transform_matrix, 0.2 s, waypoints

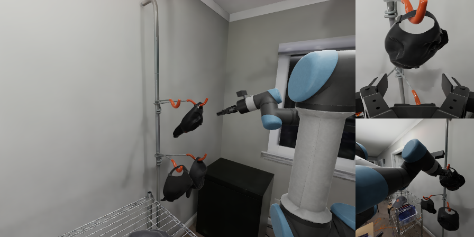R 575 -228 429, 91 14 -38, 14 -99 -1, 71. Camera 59 636 576, 70 -69 -18, -70 -71 1
matrix: 0.380 0.144 0.914 0.575 0.048 -0.990 0.136 -0.228 0.924 -0.008 -0.383 0.429; gripper: 0.071

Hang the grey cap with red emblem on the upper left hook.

matrix: 0.554 0.140 0.821 0.542 0.074 -0.990 0.119 -0.222 0.829 -0.006 -0.559 0.457; gripper: 0.085
